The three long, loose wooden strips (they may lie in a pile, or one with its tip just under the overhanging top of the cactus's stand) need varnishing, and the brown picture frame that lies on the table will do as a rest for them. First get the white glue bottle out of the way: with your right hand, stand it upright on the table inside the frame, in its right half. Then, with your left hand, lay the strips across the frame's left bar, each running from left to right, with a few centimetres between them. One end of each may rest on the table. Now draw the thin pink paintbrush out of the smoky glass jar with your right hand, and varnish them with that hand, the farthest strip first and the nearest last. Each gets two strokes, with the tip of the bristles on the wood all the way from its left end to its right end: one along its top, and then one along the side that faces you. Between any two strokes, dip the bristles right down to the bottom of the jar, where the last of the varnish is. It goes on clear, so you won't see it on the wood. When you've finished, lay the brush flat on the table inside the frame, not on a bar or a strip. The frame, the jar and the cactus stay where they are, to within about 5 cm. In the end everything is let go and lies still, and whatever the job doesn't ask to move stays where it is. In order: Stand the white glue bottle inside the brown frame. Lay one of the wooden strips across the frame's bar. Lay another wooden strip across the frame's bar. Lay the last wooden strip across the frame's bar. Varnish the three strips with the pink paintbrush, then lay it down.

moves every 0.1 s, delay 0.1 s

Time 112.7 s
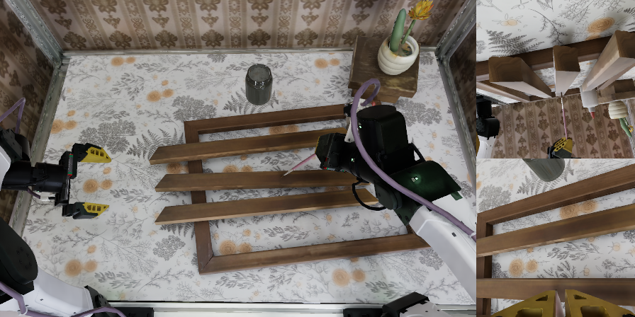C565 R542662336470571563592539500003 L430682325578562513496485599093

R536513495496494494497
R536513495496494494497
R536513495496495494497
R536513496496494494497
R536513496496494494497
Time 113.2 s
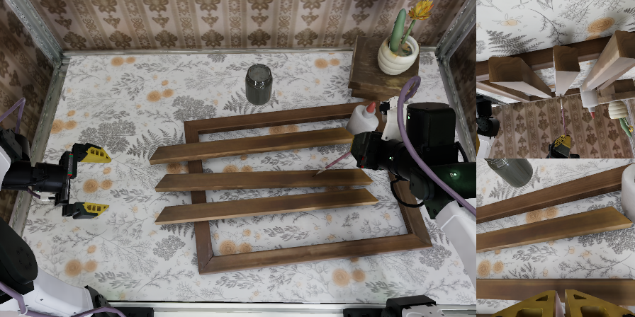C565 R559662337474572564594534500003 L430682325578562513496485599093

R537513497496495494497
R537512498496495494497
R536511499495496494497
R535511501495496494497
R532511502495497495497
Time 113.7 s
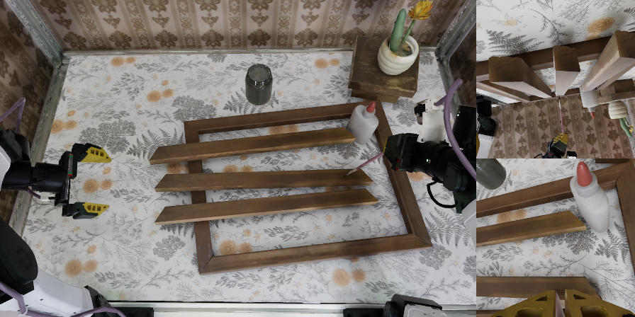C565 R575663336477573565596529501003 L430682325578562513496485599093

R530510502495497496497
R519510502495497497497
R514506500493498499497
R512501498492498500497
R512493499493500501497
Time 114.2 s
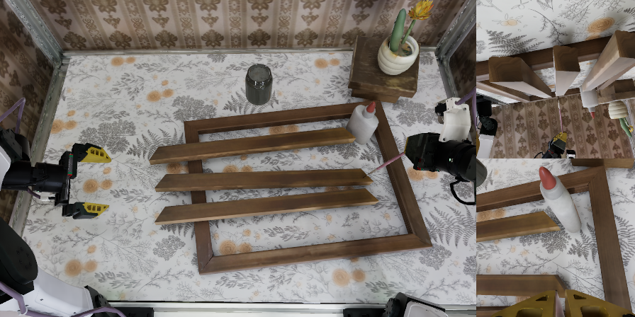C565 R586663336480575563597525500003 L430682325578562513496485599093

R510486502495500501497
R505485505498499501497
R504489507
R502497506498499502497
R501501506497499502497
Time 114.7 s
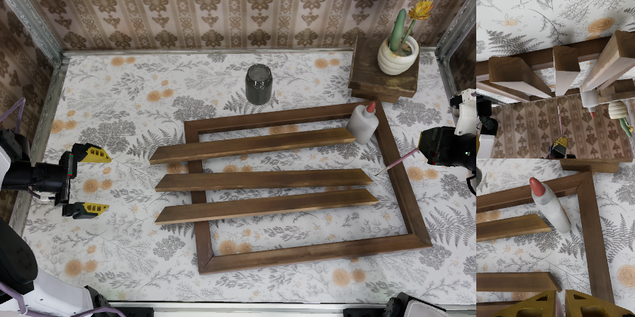C565 R589657336482576563597523499003 L430682325578562513496485599093

R500502506497499502497
R500502506498499503497
R500501506498499502497
R500501506
R500500505
